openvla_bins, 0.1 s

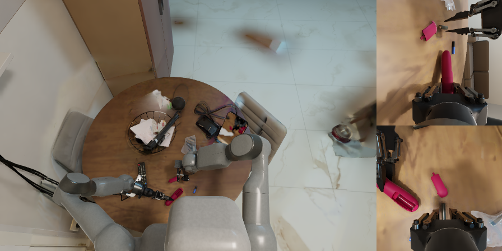R -28 320 1318, -15 48 86, 6 -87 49, 24. L -98 432 1250, 90 37 24, 37 -34 -86, 27. Camera 1325, -2 -50 -87

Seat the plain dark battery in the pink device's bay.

127 129 129 128 128 129 69 128 128 128 128 128 128 0
